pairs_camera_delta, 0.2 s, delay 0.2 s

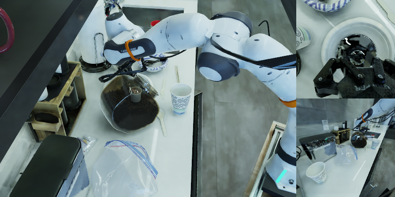R -85 -71 1424, 12 69 71, 57 54 -62, 63. Camera 915, 0 -75 -66

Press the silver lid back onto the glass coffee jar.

position x=+0 y=+0 z=-4 rotation rx=-0.4 ry=-0.3 rz=+0.0 grip=-1
